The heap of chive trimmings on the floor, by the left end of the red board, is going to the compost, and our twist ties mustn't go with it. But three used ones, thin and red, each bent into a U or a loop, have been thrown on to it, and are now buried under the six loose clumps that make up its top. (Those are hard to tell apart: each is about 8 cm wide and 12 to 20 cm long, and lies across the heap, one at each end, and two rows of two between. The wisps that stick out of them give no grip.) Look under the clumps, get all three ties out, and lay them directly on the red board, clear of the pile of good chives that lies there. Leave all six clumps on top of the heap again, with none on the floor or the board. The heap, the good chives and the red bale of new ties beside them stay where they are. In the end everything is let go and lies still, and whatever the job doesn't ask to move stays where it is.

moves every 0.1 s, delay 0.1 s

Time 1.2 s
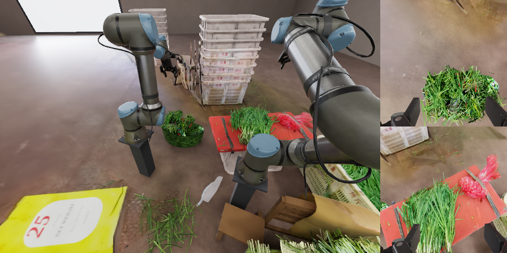C540 R627572443517588544592501462088 L462639567516598515592491461088

L564618494492501506500
L559615483493501506500
L553607475494501506500
L544597470495501506500
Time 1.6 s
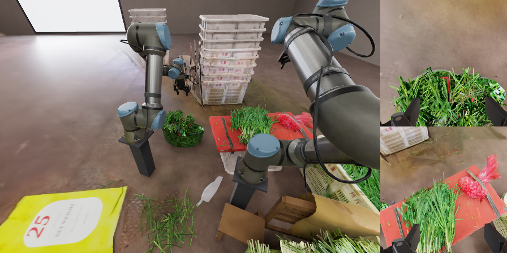C540 R627572443517588544592501462088 L485681564508600505592494461088

L536585468496501506500
L527570470498500505500
L519552476499500504500
L511531485
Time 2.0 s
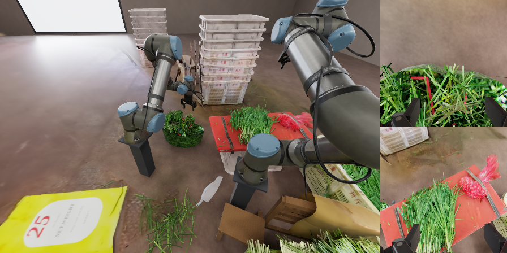C540 R627572443517588544592501462088 L497711553501600501592499460088

L504514492
L501504498
hold
hold
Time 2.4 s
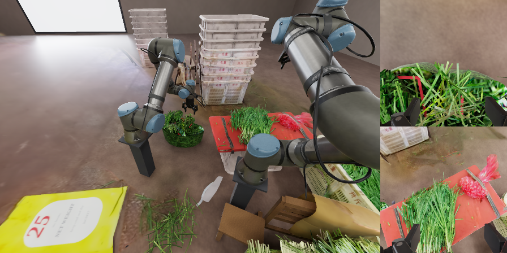C540 R627572443517588544592501462088 L499716550500600500592500460088

hold
L500507498
L499512497499501500500
L499516496
L498516496
L499516497
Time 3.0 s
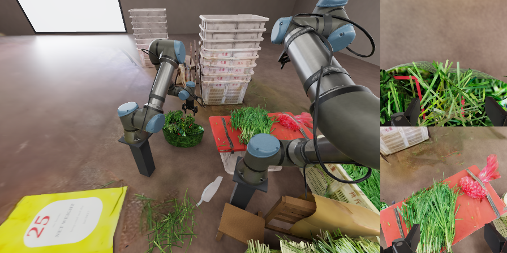C540 R627572443517588544592501462088 L499720549500600499591500459088

L499517497
L498517496
L499513497
L499512499
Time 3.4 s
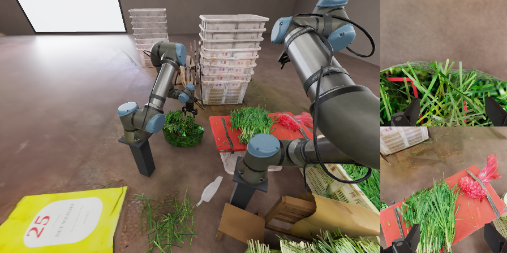C540 R627572443517588544592501462088 L499726548500600500591500459088

L500514500
L500516500
L500517500
L500516500
